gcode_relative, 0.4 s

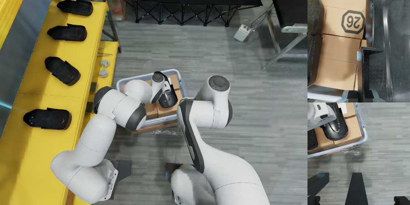R 323 -254 343, -2 -2 -100, 0 -100 2, 78. L 534 -46 -38, -1 0 -100, 39 -92 0, 5. Camera 72 -49 1120, 33 2 -94, 6 -100 0

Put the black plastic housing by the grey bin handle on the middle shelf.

T2 G91 G1 X-14.7 Y79.4 Z52.8 A0.2 B-0.1 C8.5 S0.0
